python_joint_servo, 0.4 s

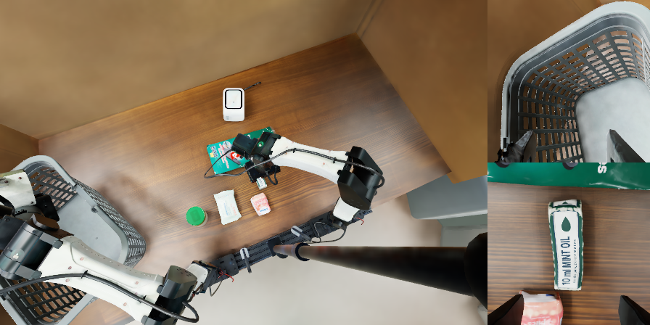R joints 39 103 75 -64 0 37, 251 -51 91, -1 -2 -100, 2 -100 2, 68. L joints 43 90 107 -55 -1 42, 312 548 381, 57 55 -61, 21 -82 -53, 45. Camera 52 100 936, 30 -12 -95, -37 -93 0
right.servo_j([0.674, 1.798, 1.317, -1.111, 0.008, 0.648])
right.gripper.move(0.068)
left.servo_j([0.746, 1.572, 1.864, -0.955, -0.017, 0.729])
left.gripper.move(0.045)

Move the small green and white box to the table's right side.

right.servo_j([0.677, 1.921, 1.170, -0.847, 0.010, 0.611])
right.gripper.move(0.067)
